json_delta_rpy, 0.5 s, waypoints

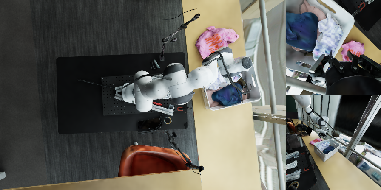R 571 177 207, -6 5 -100, -65 75 8, 65. Camera -11 -52 2008, 1 2 -100, 100 1 1

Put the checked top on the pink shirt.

{"arm": {"position": {"x": 9.9, "y": -114.6, "z": -9.4}, "rotation": {"roll": -3.0, "pitch": -3.6, "yaw": -22.5}, "grip": 0.75}}
